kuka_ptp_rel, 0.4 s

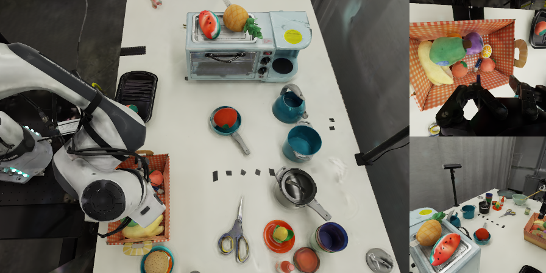R joints -15 4 -13 -140 29 130 -44, 414 -140 159, 1 39 -92, 8 92 39, 61. Camera 567 -390 919, 2 45 -89, 100 -5 0

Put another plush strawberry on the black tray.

PTP_REL {A1 -0.05, A2 0.17, A3 0.00, A4 0.18, A5 0.07, A6 -0.13, A7 -0.22}
GRIP(61.1)
